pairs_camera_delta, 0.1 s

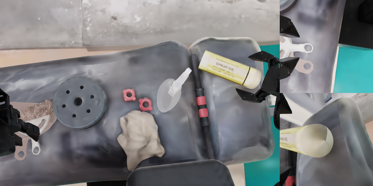R 343 -67 1069, -47 -23 85, -35 94 6, 108. L -357 147 1003, 13 45 88, -96 27 0, 45. Camera 1085, 0 -20 -98

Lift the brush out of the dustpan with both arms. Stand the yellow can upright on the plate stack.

R: position x=-8 y=-5 z=+17 rotation rx=-0.8 ry=+1.4 rz=+1.8 | L: position x=+1 y=+4 z=+16 rotation rx=+0.6 ry=+0.5 rz=+0.3 grip=-8
